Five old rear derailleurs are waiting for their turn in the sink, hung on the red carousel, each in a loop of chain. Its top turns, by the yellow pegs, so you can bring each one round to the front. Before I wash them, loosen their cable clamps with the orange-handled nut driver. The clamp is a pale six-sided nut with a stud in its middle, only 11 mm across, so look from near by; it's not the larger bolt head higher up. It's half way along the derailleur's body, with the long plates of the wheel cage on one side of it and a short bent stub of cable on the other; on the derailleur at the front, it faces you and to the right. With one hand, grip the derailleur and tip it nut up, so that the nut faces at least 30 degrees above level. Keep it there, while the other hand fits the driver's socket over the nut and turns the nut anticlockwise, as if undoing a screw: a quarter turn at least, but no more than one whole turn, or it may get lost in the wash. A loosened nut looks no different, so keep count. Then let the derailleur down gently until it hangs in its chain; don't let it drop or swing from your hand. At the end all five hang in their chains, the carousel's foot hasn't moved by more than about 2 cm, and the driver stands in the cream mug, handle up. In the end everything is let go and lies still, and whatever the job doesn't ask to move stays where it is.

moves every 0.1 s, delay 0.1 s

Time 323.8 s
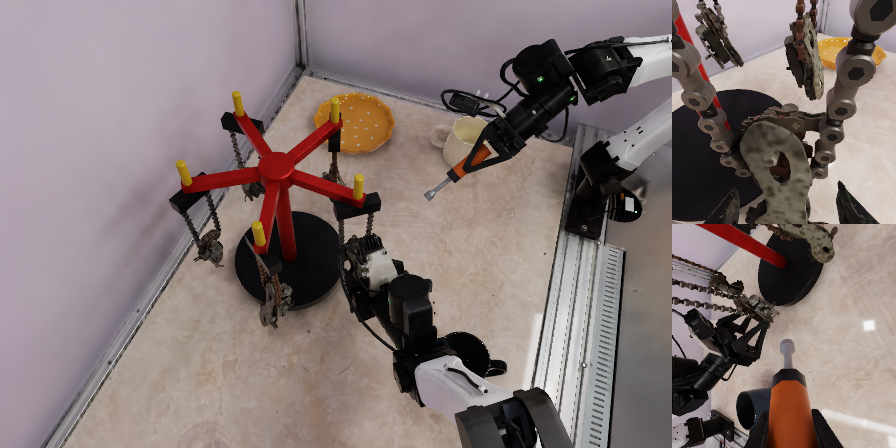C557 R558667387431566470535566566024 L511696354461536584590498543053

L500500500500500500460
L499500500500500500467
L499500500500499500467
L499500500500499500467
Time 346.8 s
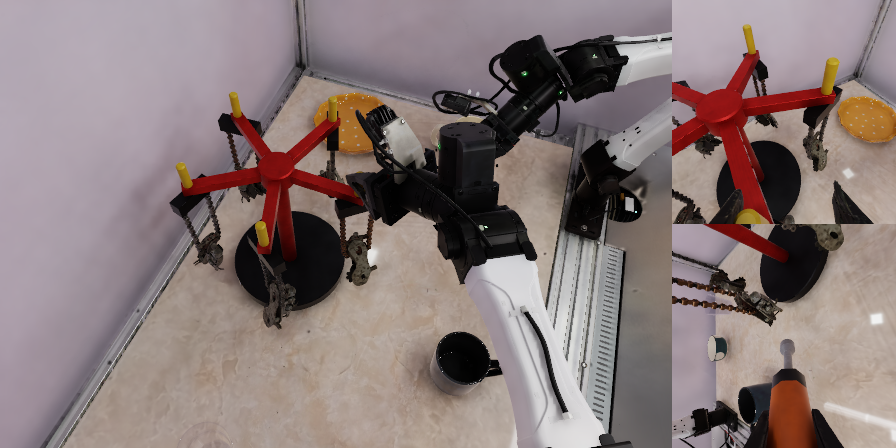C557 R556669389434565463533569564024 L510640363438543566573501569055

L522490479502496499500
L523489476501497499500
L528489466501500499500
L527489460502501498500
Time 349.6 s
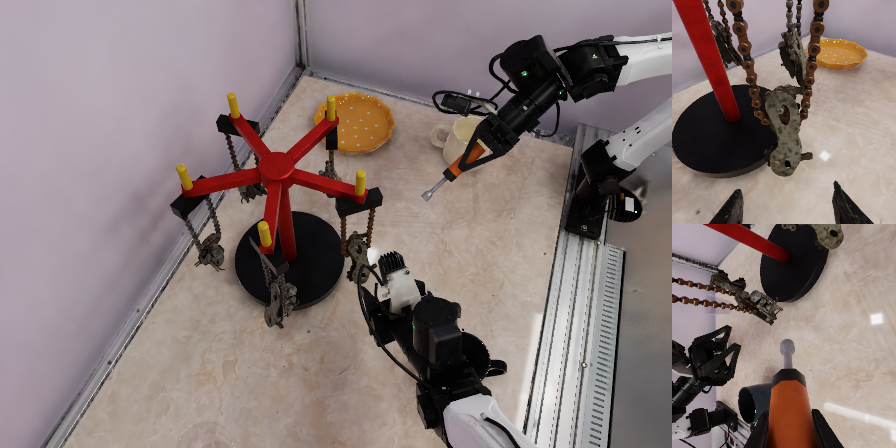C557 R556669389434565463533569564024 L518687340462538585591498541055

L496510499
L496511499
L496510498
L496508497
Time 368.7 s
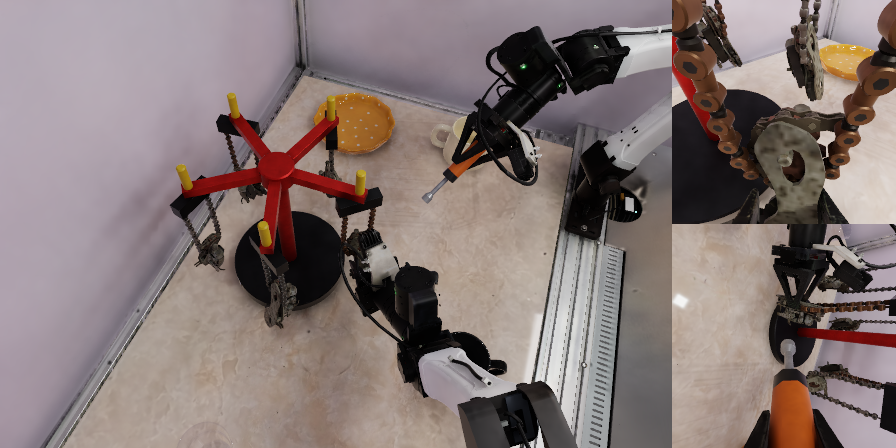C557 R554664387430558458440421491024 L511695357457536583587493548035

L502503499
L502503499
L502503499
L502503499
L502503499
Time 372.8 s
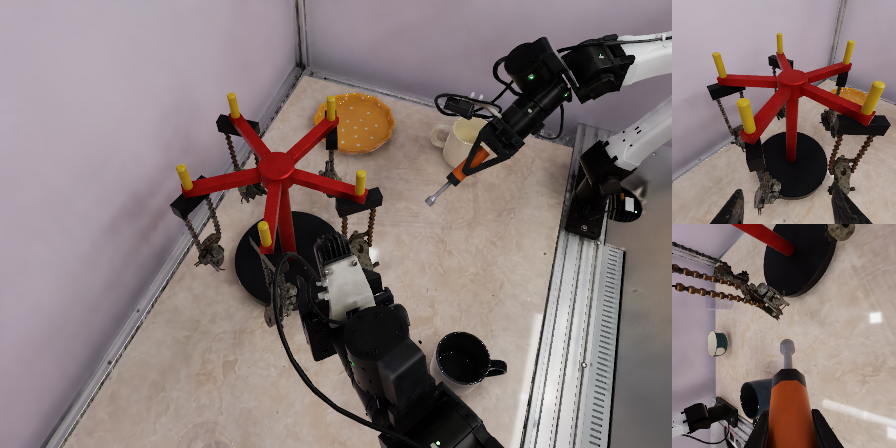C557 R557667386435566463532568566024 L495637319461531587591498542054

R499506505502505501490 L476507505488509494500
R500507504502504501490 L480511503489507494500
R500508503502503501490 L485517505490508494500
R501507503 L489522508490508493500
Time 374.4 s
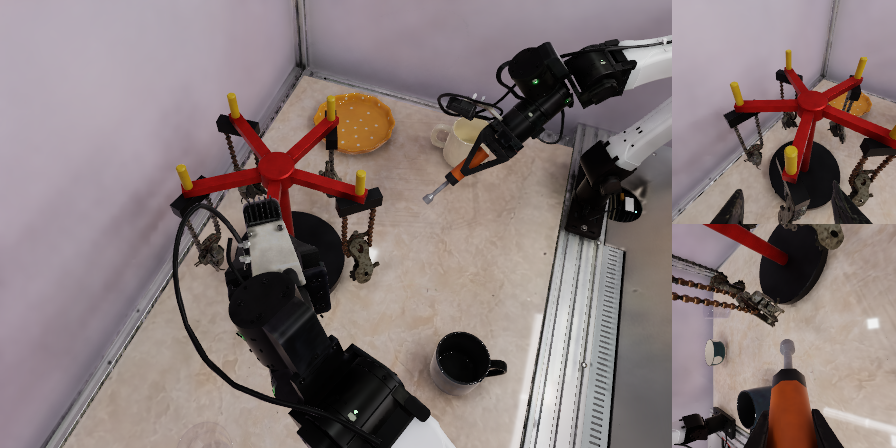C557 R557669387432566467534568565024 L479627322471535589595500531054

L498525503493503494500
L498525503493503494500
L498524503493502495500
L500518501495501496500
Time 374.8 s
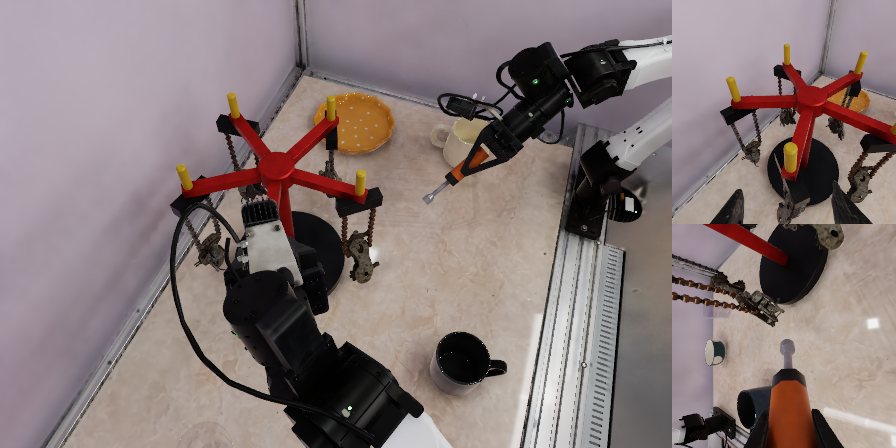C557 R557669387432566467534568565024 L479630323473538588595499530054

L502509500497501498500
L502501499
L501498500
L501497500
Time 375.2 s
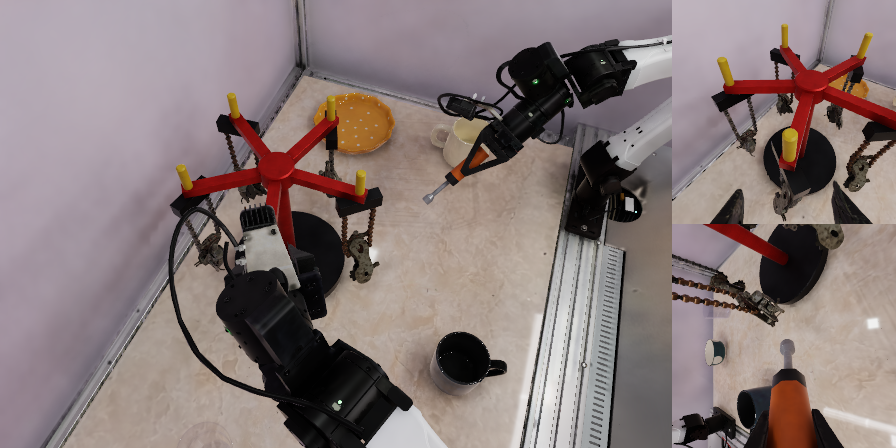C557 R557669387432566467534568565024 L479634323475543587596497529054

L500496500
L500497500
L500497500
L500497500
L500497500
L500497500
L500497500
L497502512
L495508524
L492512533
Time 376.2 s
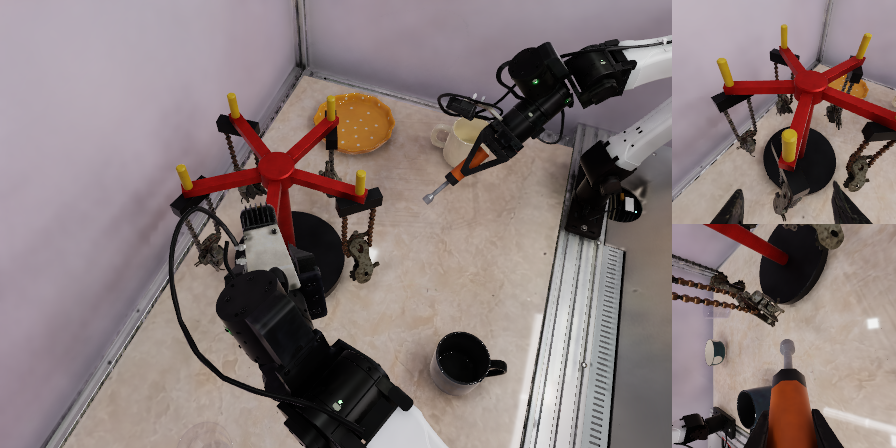C557 R557669387432566467534568565024 L479633324475542587596498529054

L489519537
L488520535499497498500
L487516531500496499500
L497508523501495499500
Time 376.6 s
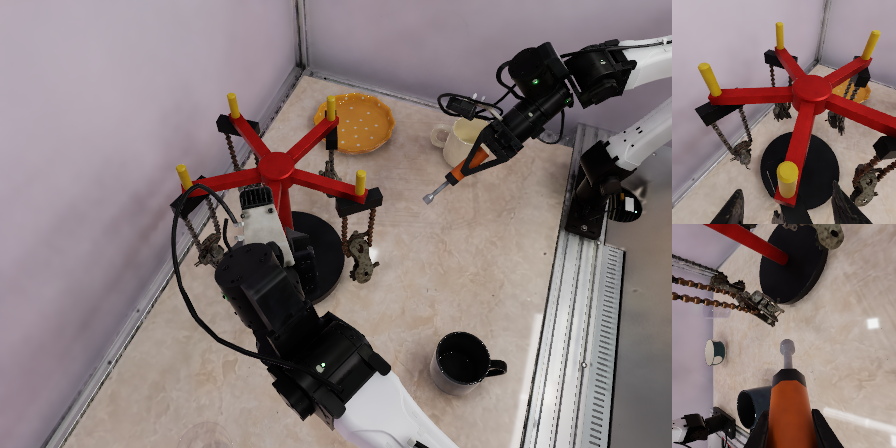C557 R557669387432566467534568565024 L477638333477543587596498527054

L508504516501495500500
L522502512501492500500
L531503510501490499500
L539501509501487499500
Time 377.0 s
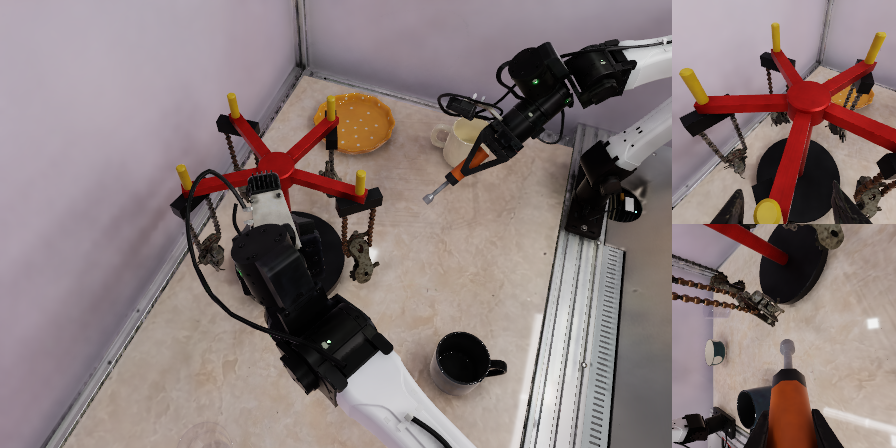C557 R557669387432566467534568565024 L479640339474543586596499529054

L542495510502485499500
L539495510502489498500
L544495515502489498500
L546495520503489498500
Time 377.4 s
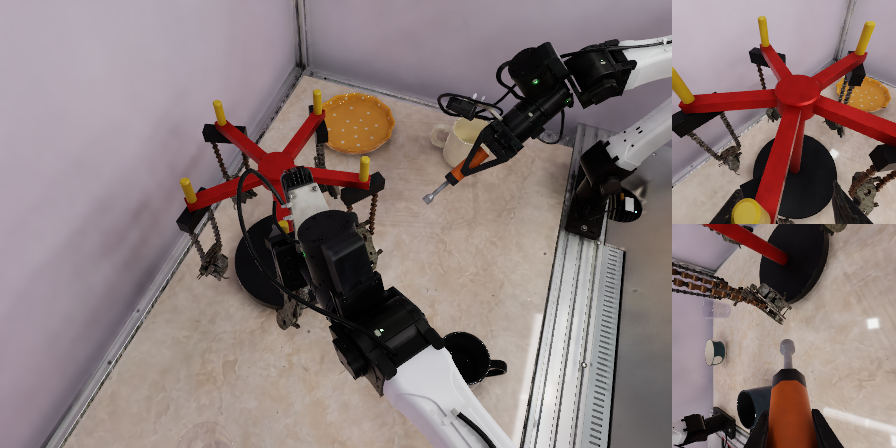C557 R557669387432566467534568565024 L487641341461544581590500544055

L548496526503487499500
L548497530503485499500
L541497532504484499500
L534497535503483499500
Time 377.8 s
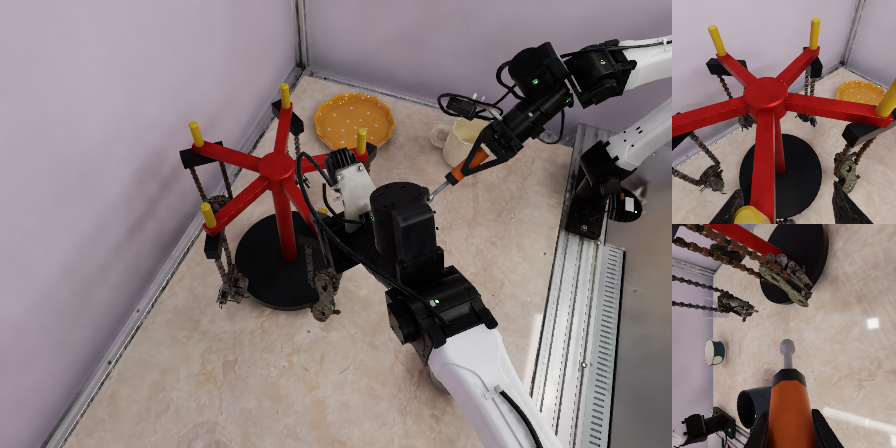C557 R557669387432566467534568565024 L500641348451544575584501554055

L526498533503484499500
L519499530503484499500
L513501523502486499500
L509502517501487499500
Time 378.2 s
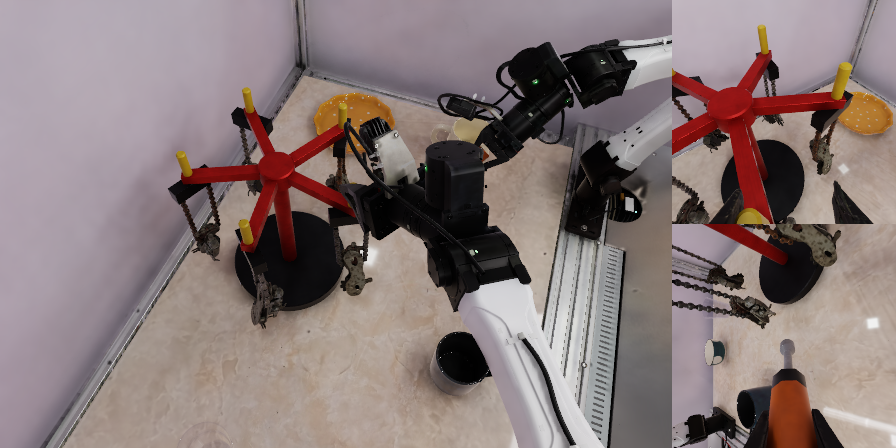C557 R557669387432566467534568565024 L509639359442542570577500563055

L505503510501490499500
L503505505500492499500
L511501490500494499500
L520495479499495499500
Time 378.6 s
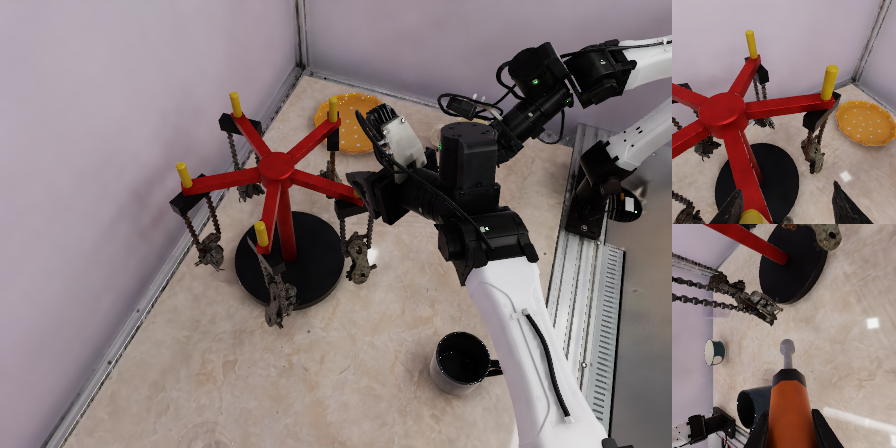C557 R557669387432566467534568565024 L510638363438541566573499569055

L522495477499496499500
L526497466499499499500
L527499459499501498500
L521502462
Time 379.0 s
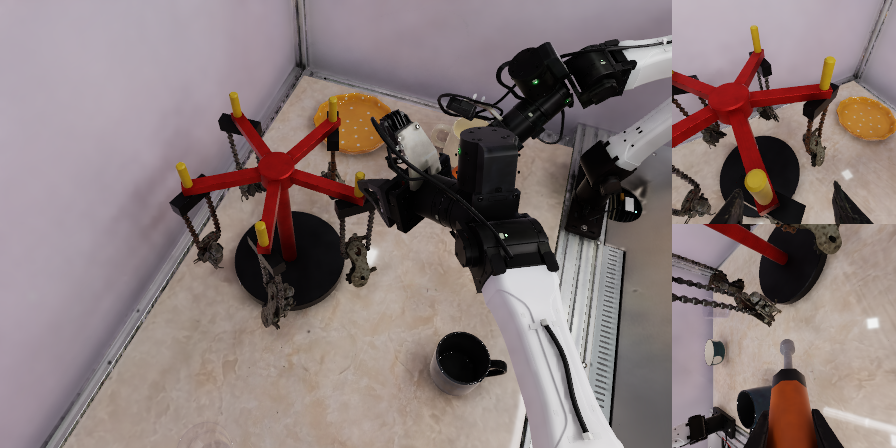C557 R557669387432566467534568565024 L515638357437543565572500569055

L513507464500501498500
L508518465500502498500
L508533463497504497500
L506524474499503498500
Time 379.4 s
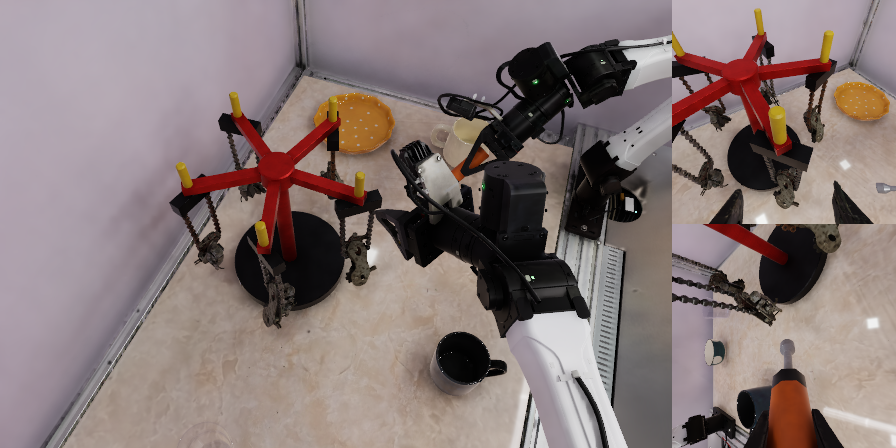C557 R557669387432566467534568565024 L520641345441546566575501567055

L503522482502505499500
L500527487504507500500
L497539485503509501500
L493542490504510502500
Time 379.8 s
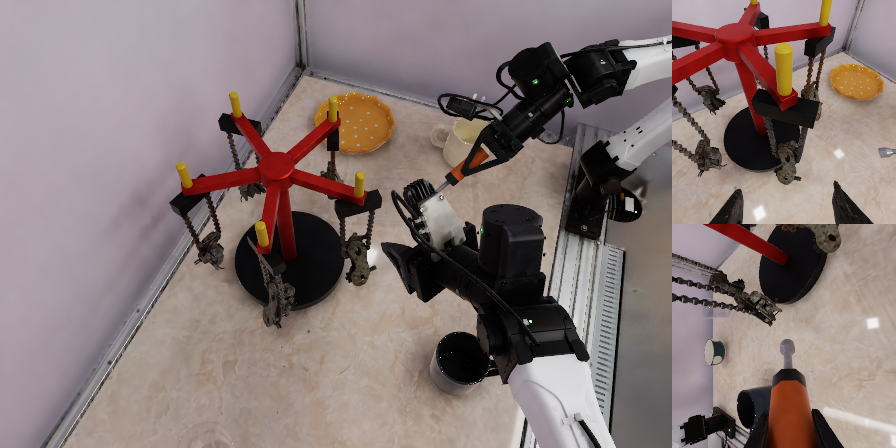C557 R557669387432566467534568565024 L522650338446548569579499562055

L492537499508511504500
L492535505510512505500
L495525507509510505500
L495523508510510505500
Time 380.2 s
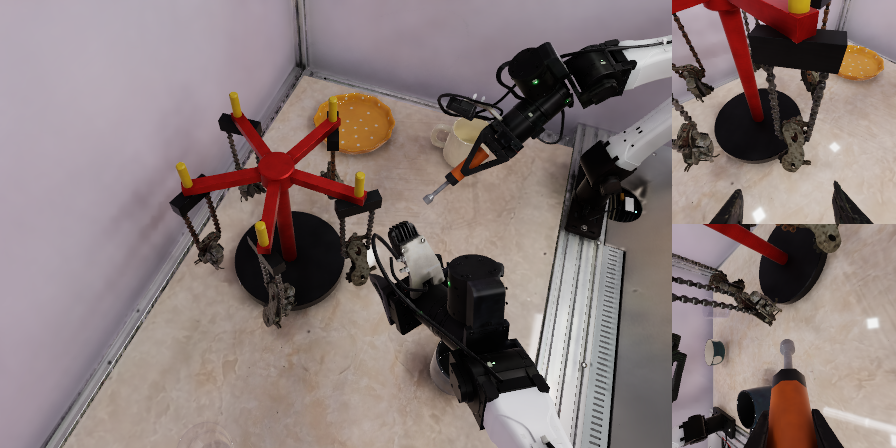C557 R557669387432566467534568565024 L519666335453547574584499554055

L495525510510510505500
L493538508508510505500
L494539506505508504500
L497532507505506503500
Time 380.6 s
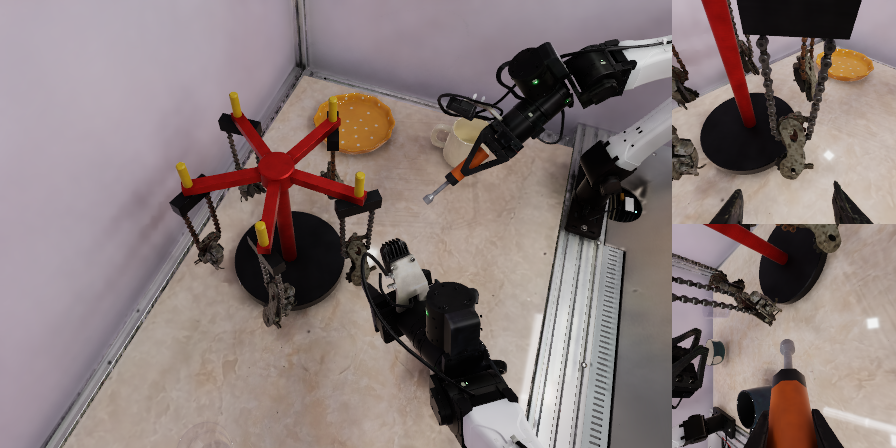C557 R557669387432566467534568565024 L517675336458541581588498547055

L499521508505504503500
L498519508505502503500
L497521505503501502500
L497522501
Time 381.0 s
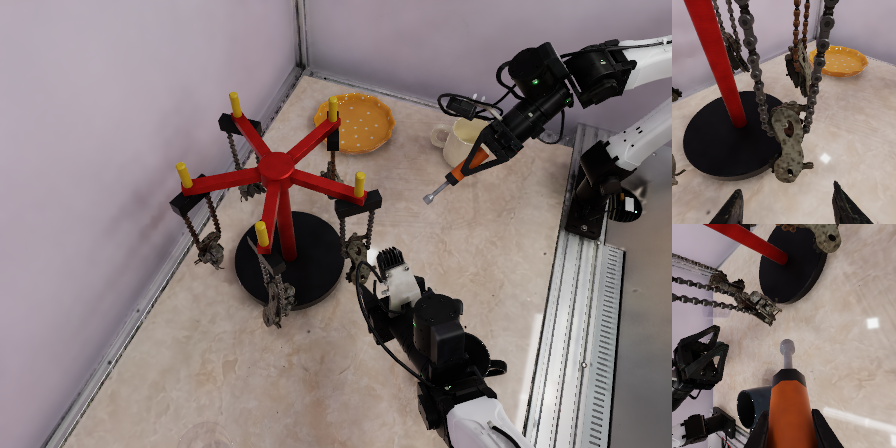C557 R557669387432566467534568565024 L517682339461537584590497543055

L497519499
L497516499
L497517498
L497519498
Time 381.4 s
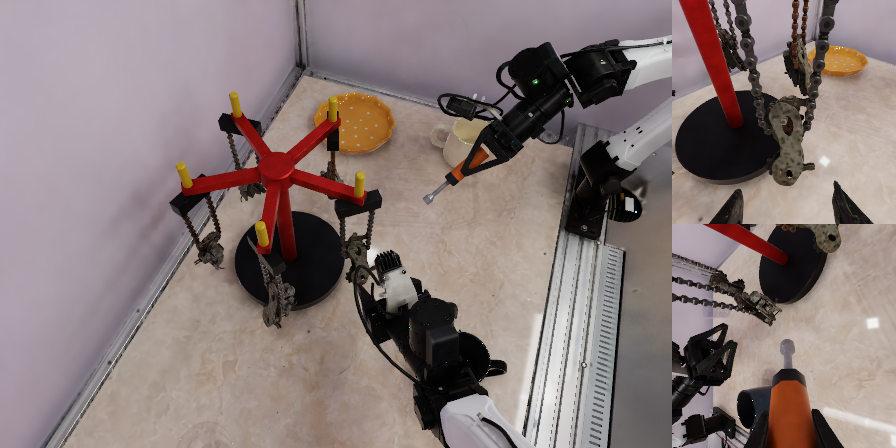C557 R557669387432566467534568565024 L516685341462535585591497542055

L497520497
L498519496
L498516495
L499513495
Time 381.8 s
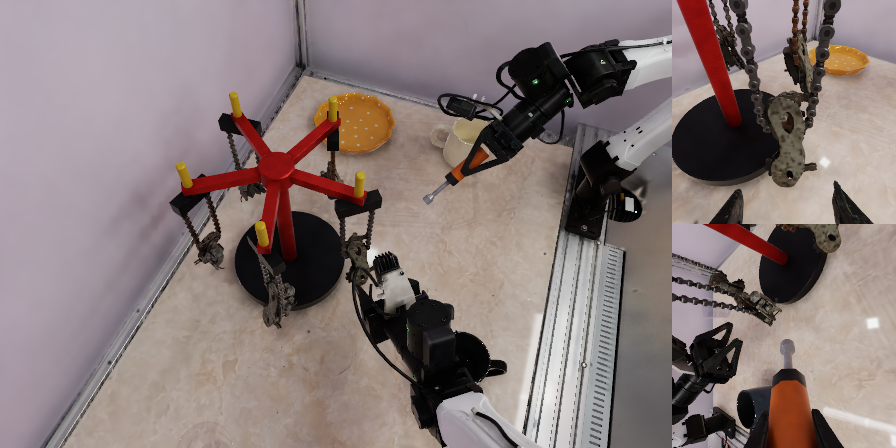C557 R557669387432566467534568565024 L516687341462535586591497542055

L499512495
L499512494
L499513494
L499512495
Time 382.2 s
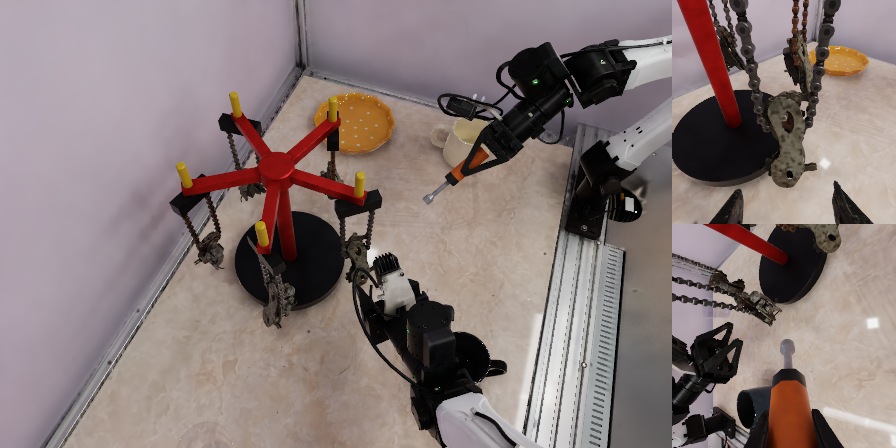C557 R557669387432566467534568565024 L516688341462534586591497542055

L498507497
L498502498
L498499499
hold
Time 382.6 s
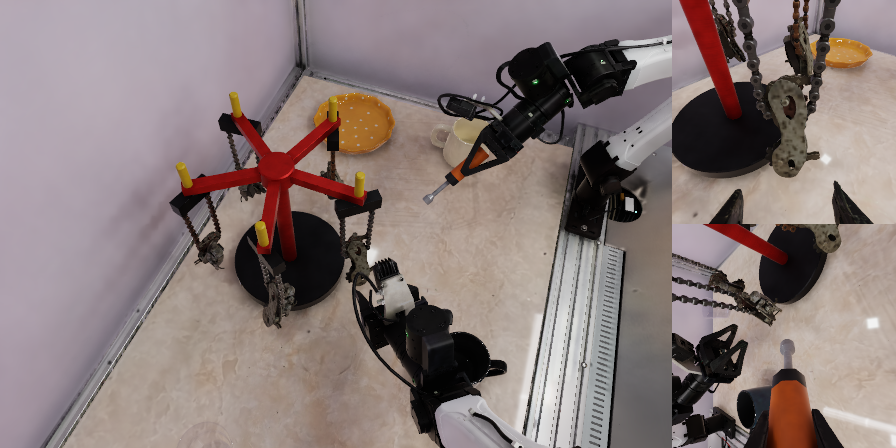C557 R557669387432566467534568565024 L516691340462536585591498542055

hold
hold
L497503512500498500506
L494506521500497500506
L494505523
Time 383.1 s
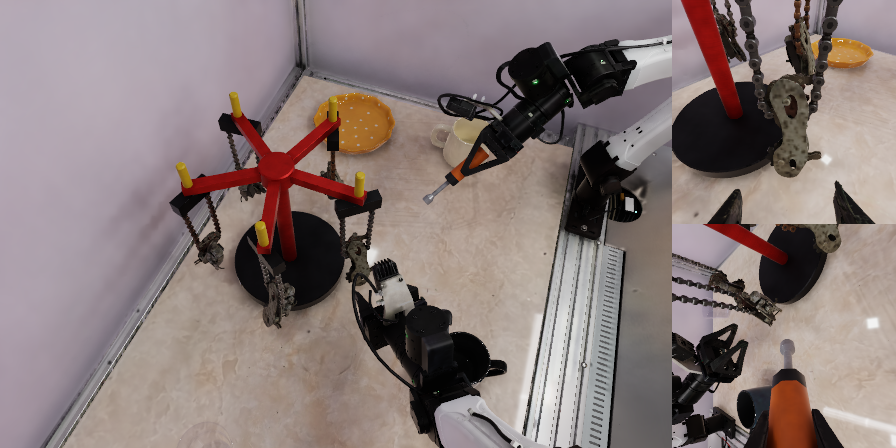C557 R557669387432566467534568565024 L515692341461537585590498543058

L492500525501497500500
L493494523503497501500
L494493524503498500500
L496497520
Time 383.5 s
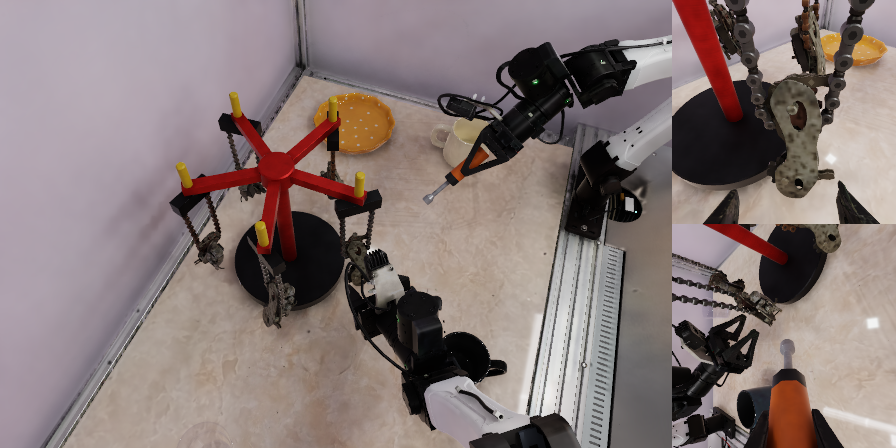C557 R557669387432566467534568565024 L512695347459537583589499545060

L498498516
L498496515
L498496514
L497496515
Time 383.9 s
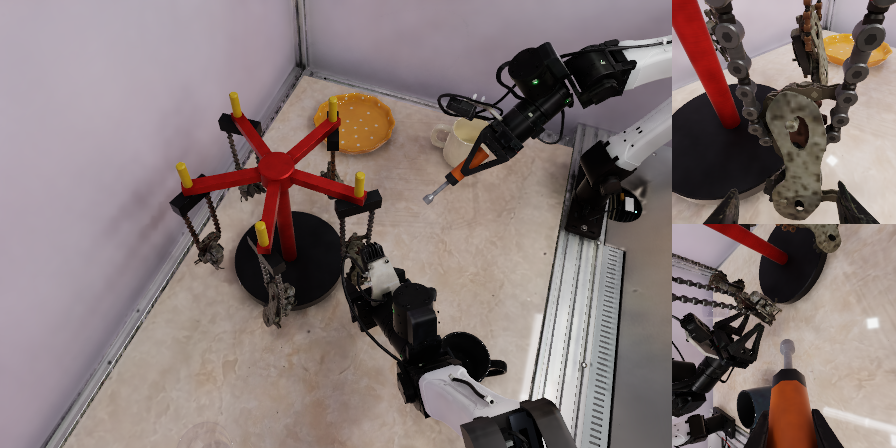C557 R557669387432566467534568565024 L511696350458537583589499545060

L497498514
L497498514
L498498511
L499496508
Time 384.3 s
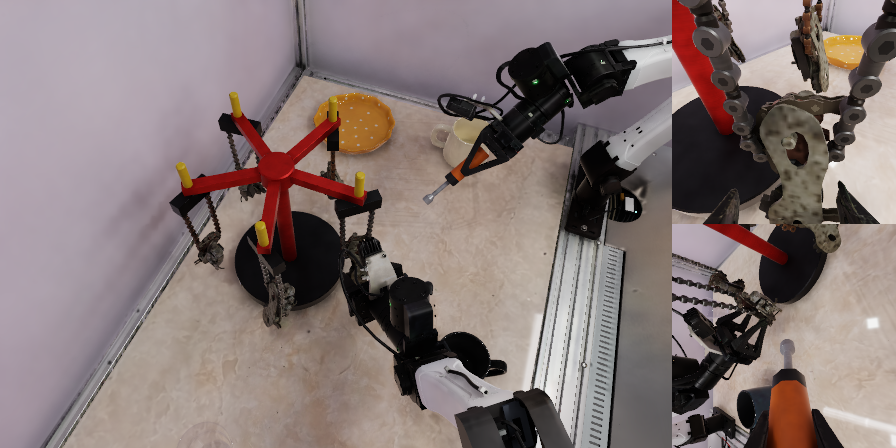C557 R557669387432566467534568565024 L510696353458537583589499545060

L500495506
L501495506
L501495506
L501495506
L501496505
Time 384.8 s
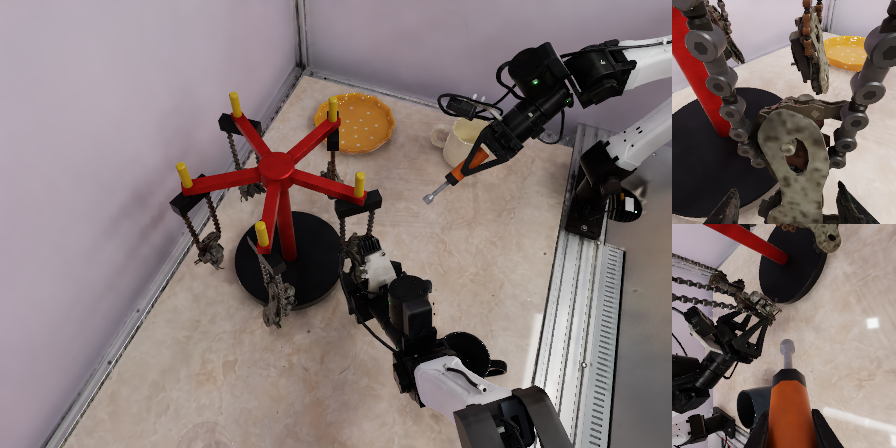C557 R557669387432566467534568565024 L510697354458537583589499545060

L501500502
L501503500
L501504499
L501503500
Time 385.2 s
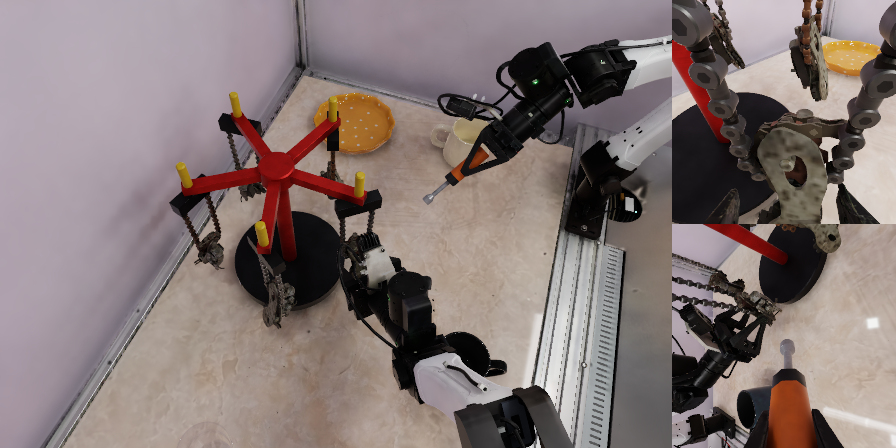C557 R557669387432566467534568565024 L509695355458536583589498545060

hold
hold
hold
hold
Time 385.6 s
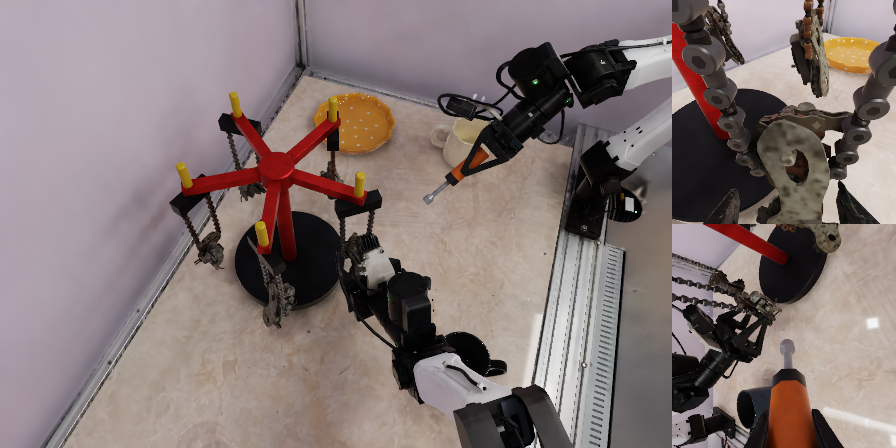C557 R557669387432566467534568565024 L509696355458537583589498546060

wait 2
L501498501501500501460
L501499500501500501460
L500499500501500501460
L500499500501500500465
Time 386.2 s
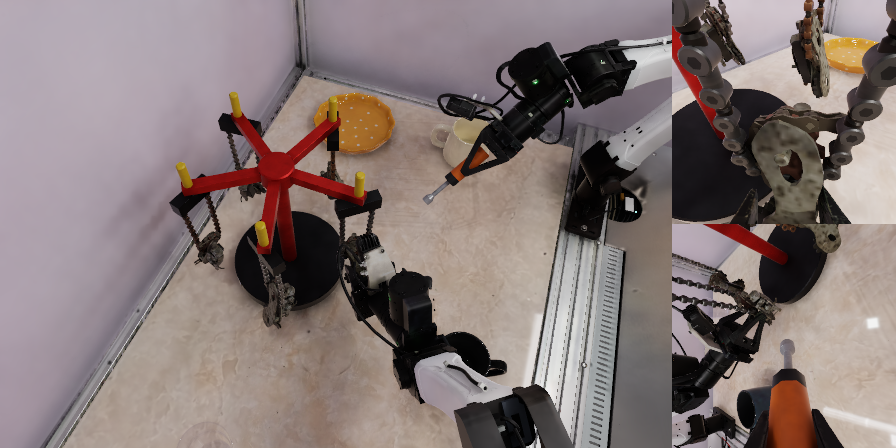C557 R557669387432566467534568565024 L510696355458537583589498546037

L500499500501500500465
L500499500501500500465
R495502497 L503498502503500495490
R490504495 L507497504506500489490
R486506492500499500490 L510495505509500483490
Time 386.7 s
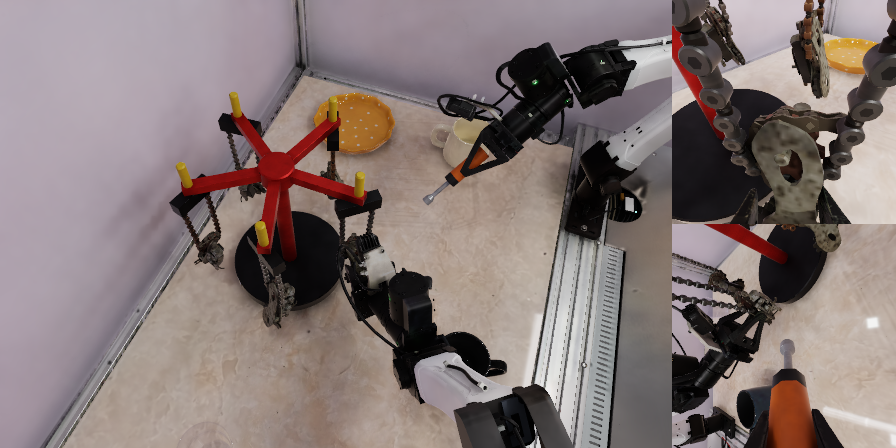C557 R557669386433566467534567565024 L510696355458537583588497547036

R482504492 L513494507511501480490
R480500492499499503490 L515494508512501478490
R478497492499500505490 L516493508512501477490
R477495492499500505490 L517492509513502477490
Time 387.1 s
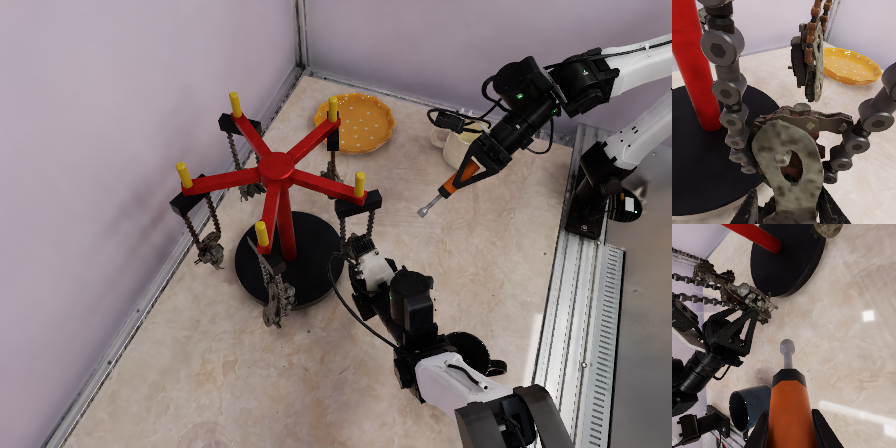C557 R554675384436569466536565567024 L511696355462536585585479548036

R477493491499500506490 L517491509513502477490
R481489494499500506490 L514491507510502483490
R481487495499500507490 L514491507510502484490
R481484495498500507490 L514491507509503485490
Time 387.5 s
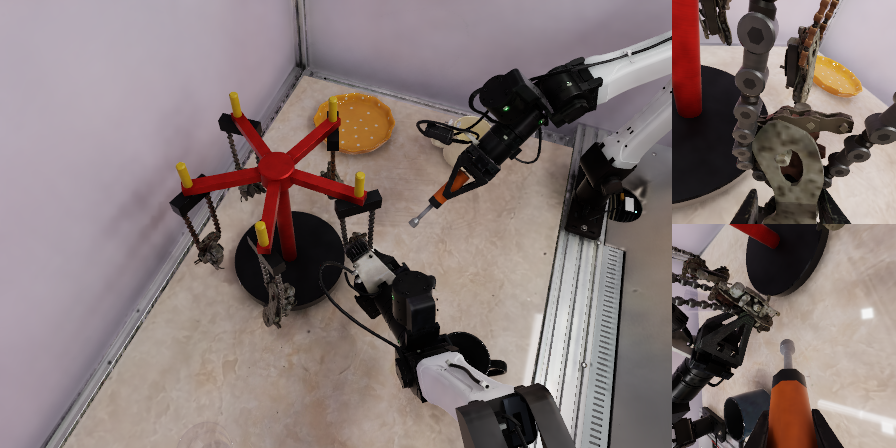C557 R550678382438570466536565567024 L514695357467535587579460546036

R480484494498500507490 L514491507510503485490
R483484495498500507490 L512492506508503488490
R484484495499500507490 L512492506508503489490
R484483495499500507490 L513492506507503489490
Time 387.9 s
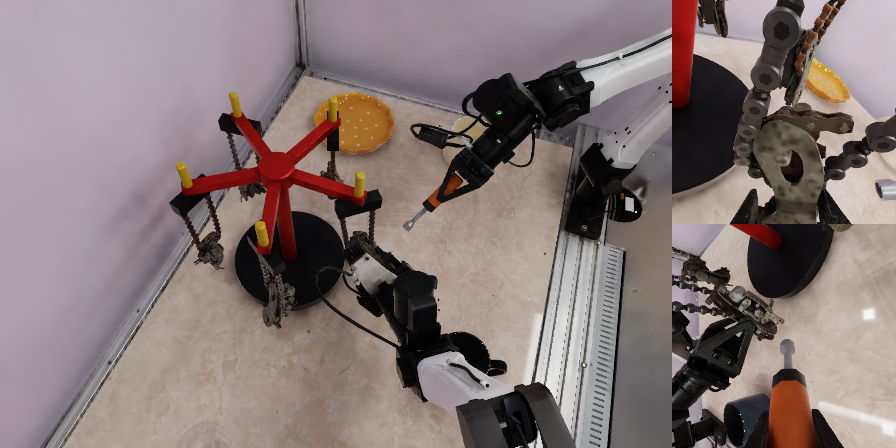C557 R547679381437570465535565567024 L515695358470534589574449544036

R483485494499500506490 L514492506508504489490
R482486494499500506490 L514492506508504488490
R484485496498500506490 L513492506507504491490
R487483498498501506490 L511493505505504493490
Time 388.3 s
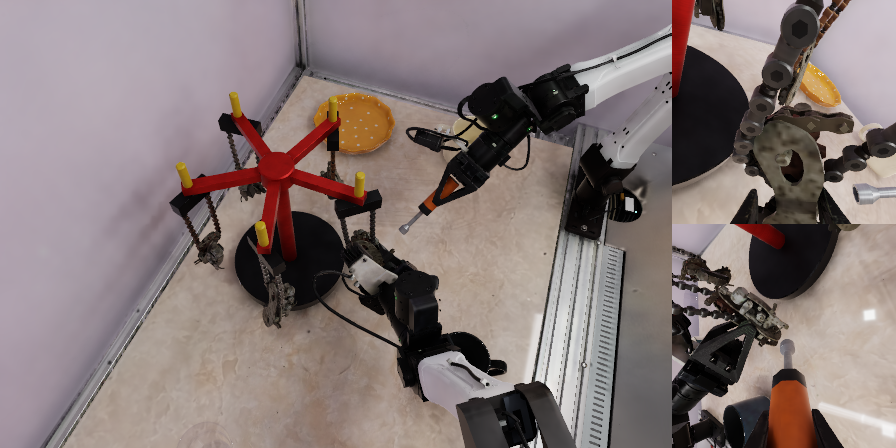C557 R545680379438570465535565568024 L516694358472532591569441542036

R489481499498501506490 L510494504504504496490
R489481499498501506490 L510494503504504497490
R490481499498501506490 L510494503503504497490
R490481499499501506490 L510494503503504498490
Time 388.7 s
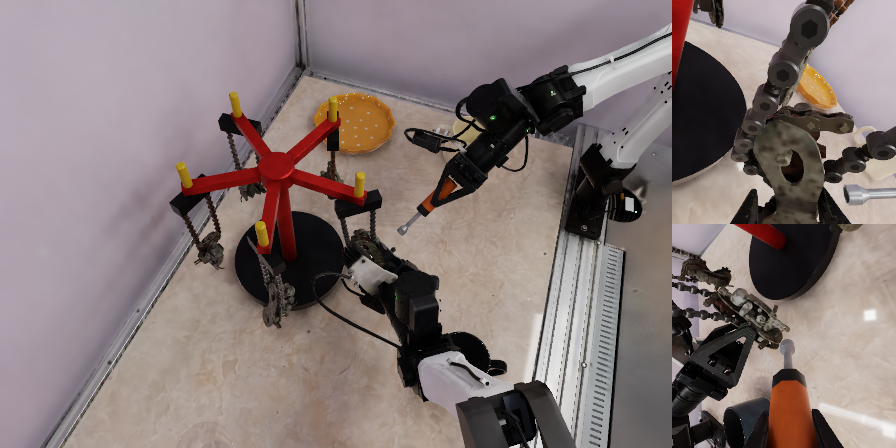C557 R545680379437570465535565568024 L517694359473531591567438541036

R491484499499501505490 L509495503503504498490
R494489500499500504490 L506495502502503499490
R498496500 L503496501
L501496500
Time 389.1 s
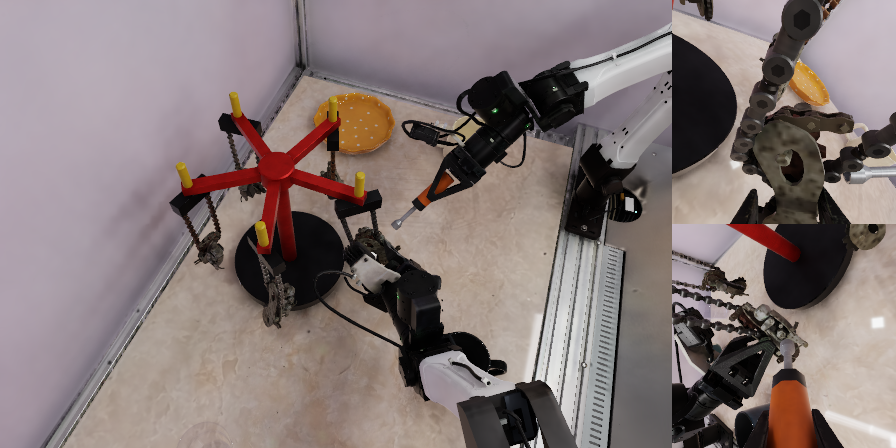C557 R542676379434566464531568567024 L519694359476530592567436538036

L500497500
R501502501 L500497500
R501502501 L499497500
R501502501 L499497500
R501502501 L499497500
R501502501 L499497500
R501502501 L499497500
R501502501 L499497500
R501502501 L500497500
R499502498 L500497500
R497502496 L500497500
R495503493500501499490 L499497500
R494503492 L499497500
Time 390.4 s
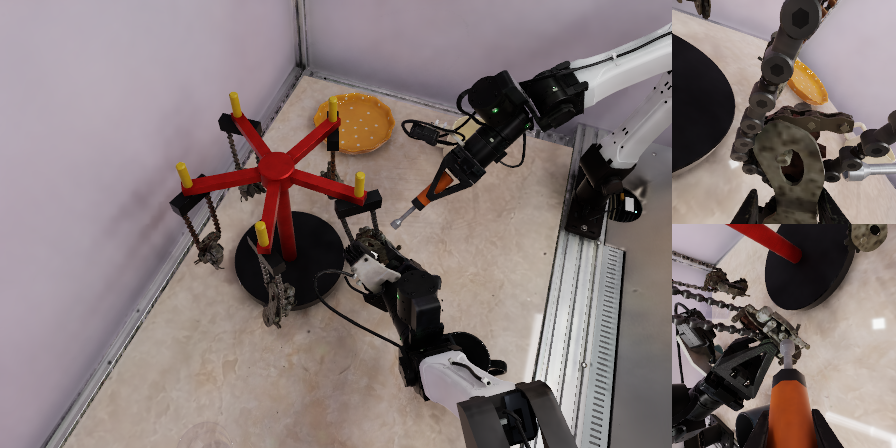C557 R542676379434566464531568567024 L519694360477530592567436538036

R493502491 L500497500
R492500492 L500498500
R491497493 L499498500
R492496494 L500498500
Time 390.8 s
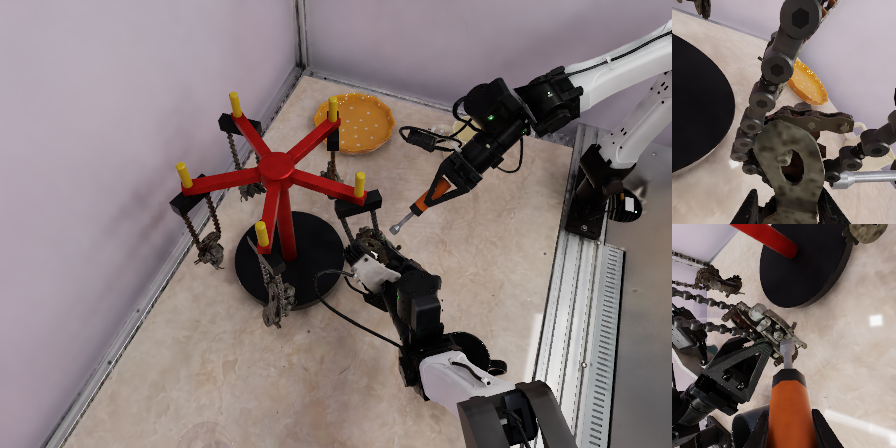C557 R541678377435567465533567567024 L519694360477530592567436538036

R493494494 L500498500
R494493495 L499498500
R495493495 L499498500
R495493495 L499498500
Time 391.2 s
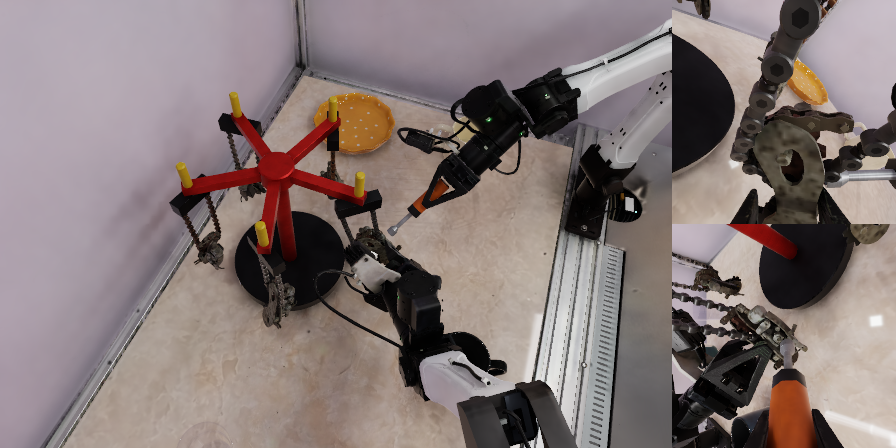C557 R541679377435567465533567567024 L519694360477530593567436538036

R495493495 L499498500
R496494496 L500498500
R498497497 L499498500
L499498500
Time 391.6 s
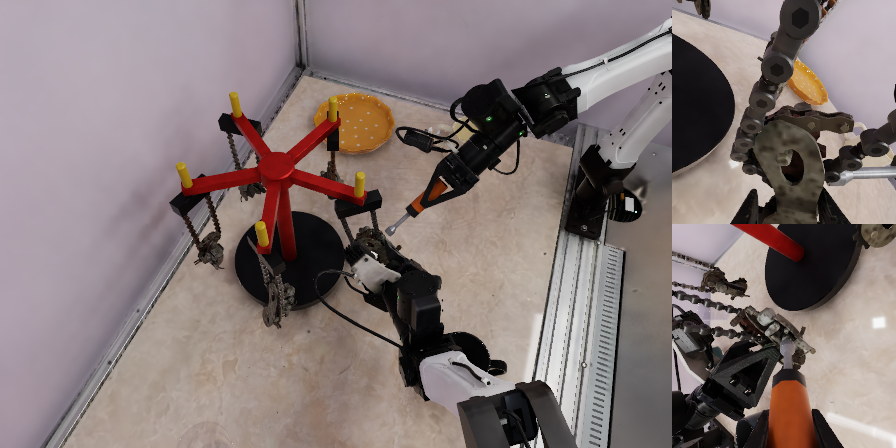C557 R539677376434566465532568566024 L519694359477530593567436538036

L499498500
L500498500
hold
L499498500
L499498500
R499501500500501499490
R497503500499501499490
R496504499494506496490
R497504499488511493490
